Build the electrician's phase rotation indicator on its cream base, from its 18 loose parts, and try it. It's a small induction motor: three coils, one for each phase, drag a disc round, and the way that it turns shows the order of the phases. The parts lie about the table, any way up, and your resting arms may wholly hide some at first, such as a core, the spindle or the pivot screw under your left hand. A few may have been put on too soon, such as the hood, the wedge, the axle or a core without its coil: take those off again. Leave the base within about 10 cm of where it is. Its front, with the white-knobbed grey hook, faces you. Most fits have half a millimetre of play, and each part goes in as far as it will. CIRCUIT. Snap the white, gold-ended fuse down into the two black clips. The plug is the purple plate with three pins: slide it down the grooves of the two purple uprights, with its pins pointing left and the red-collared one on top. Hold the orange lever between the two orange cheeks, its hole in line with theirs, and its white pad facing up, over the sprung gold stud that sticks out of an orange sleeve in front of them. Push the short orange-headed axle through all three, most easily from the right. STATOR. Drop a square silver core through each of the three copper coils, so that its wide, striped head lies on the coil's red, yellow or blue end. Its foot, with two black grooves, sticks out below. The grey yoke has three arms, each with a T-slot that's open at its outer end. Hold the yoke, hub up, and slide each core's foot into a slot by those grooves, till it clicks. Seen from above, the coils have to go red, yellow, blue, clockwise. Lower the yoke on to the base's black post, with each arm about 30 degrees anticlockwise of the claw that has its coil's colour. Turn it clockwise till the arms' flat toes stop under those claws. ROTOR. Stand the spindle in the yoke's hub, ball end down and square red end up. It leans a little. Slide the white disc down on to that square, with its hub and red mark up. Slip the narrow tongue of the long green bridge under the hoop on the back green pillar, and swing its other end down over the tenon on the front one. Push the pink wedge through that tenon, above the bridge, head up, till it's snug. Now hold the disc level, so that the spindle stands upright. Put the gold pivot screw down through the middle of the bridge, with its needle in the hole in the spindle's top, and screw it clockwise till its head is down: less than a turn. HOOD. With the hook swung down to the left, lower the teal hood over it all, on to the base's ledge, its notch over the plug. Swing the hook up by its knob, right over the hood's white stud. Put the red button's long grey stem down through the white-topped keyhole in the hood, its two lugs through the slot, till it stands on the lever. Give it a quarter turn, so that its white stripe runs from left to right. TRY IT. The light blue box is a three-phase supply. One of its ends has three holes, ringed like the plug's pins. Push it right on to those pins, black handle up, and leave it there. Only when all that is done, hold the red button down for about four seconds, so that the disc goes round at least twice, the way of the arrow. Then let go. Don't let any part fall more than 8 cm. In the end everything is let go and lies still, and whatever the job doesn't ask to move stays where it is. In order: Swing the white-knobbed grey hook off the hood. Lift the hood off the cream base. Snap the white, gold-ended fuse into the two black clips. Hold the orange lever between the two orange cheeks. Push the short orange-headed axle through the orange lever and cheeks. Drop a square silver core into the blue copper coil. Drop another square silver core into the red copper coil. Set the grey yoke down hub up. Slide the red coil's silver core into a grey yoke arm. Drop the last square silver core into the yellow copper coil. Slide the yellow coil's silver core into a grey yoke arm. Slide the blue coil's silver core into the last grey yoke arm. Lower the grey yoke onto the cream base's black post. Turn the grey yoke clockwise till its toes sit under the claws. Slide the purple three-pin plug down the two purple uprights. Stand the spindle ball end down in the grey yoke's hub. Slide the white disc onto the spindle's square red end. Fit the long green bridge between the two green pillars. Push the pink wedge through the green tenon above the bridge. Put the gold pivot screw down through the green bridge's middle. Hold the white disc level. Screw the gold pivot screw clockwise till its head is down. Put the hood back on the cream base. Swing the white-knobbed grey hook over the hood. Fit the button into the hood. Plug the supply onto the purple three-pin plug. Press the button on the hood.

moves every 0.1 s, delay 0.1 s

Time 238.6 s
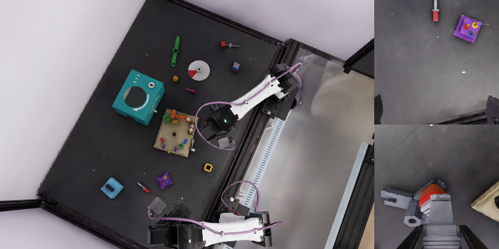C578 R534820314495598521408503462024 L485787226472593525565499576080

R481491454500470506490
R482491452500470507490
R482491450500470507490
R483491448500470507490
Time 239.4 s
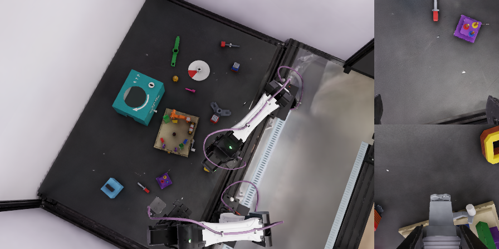C578 R530820290483597515437501422025 L485787226472593525565499576080

R486492462500481506490
R489495461501482505490
R492497467501484504490
R491495470500486505490
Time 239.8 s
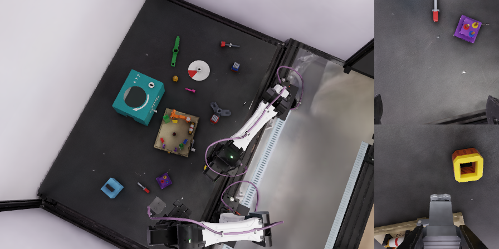C578 R528821278479597511452500412025 L485787226472593525565500576080

R493500477500489504490
R494503483501491504490
R493501486500493505490
R492502488499495505490
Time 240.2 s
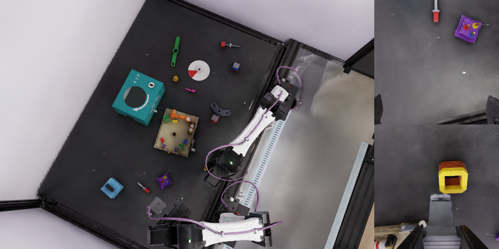C578 R528824275480597512459502409025 L485787226471593525565500576080

R492501488498496505490
R493504490498497505490
R494506492499497504490
R495508492500498504490
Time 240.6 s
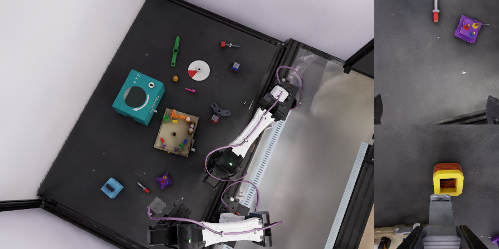C578 R528826274479597511460501408025 L485787226471593525565500576080

R494505491499498505490
R494504491499498505490
R495504492499498504490
R495500492499498504490
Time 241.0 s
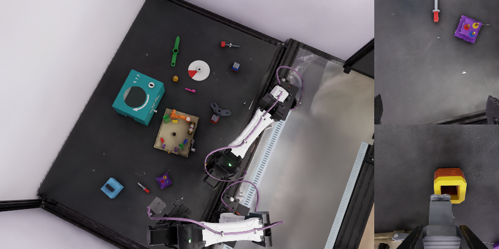C578 R528828274478597510460501408025 L485787226471593525565500576080

R495498492499498504490
R495498492499498504490
R495498493500498504490
R496498493500498504490
